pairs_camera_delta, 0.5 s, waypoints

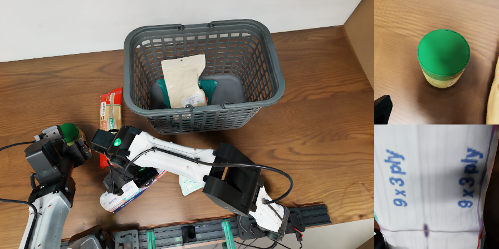R -138 159 738, -5 50 87, -64 -68 36, 59. L -376 71 757, -31 -36 88, 91 -38 16, 97. Camera 830, 0 -40 -92

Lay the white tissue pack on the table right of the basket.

R: position x=-6 y=-10 z=-13 rotation rx=+1.3 ry=-2.5 rz=+0.4 grip=-40 | L: position x=+1 y=+0 z=+0 rotation rx=-0.2 ry=+0.0 rz=+0.0 grip=+1
